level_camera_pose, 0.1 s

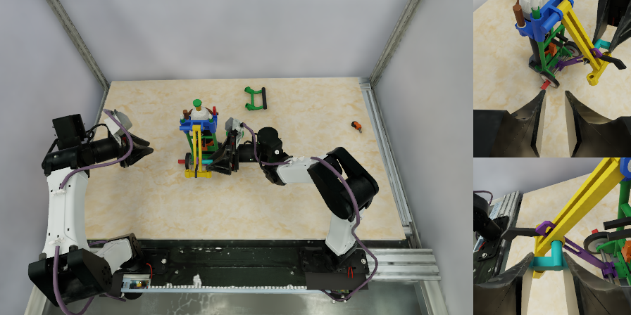R -112 777 424, -100 0 2, 2 31 95, 32. L -280 689 432, 77 35 53, 57 0 -82, 23. Camera 946, -3 87 49, 100 4 0
R472694356400500502502531595032 L430672358577535553557500418023

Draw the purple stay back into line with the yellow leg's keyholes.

R474690354400497498497530596019 L430672358577535553557500418022
